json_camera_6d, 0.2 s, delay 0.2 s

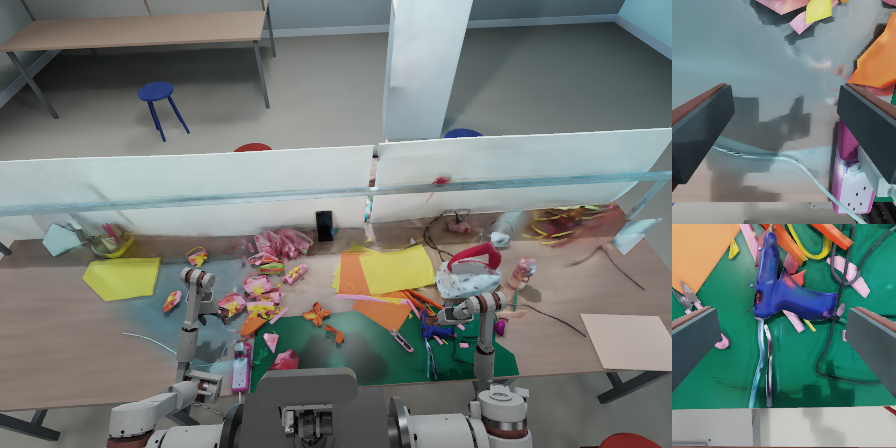R 370 347 1220, 1 41 91, 100 -4 0, 78. L -450 367 1298, 1 66 75, 100 -3 1, 68. Camera 1306, -2 -65 -76
{"right": {"position": [0.370, 0.347, 1.220], "rotation": [-0.038, -0.911, 0.410, 0.999, -0.040, 0.003], "gripper": 0.078}, "left": {"position": [-0.450, 0.367, 1.298], "rotation": [-0.028, -0.746, 0.665, 1.000, -0.028, 0.011], "gripper": 0.068}}

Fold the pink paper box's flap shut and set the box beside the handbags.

{"right": {"position": [0.304, 0.350, 1.205], "rotation": [-0.157, -0.886, 0.435, 0.984, -0.103, 0.145], "gripper": 0.078}, "left": {"position": [-0.411, 0.356, 1.296], "rotation": [0.223, -0.798, 0.560, 0.964, 0.094, -0.250], "gripper": 0.000}}
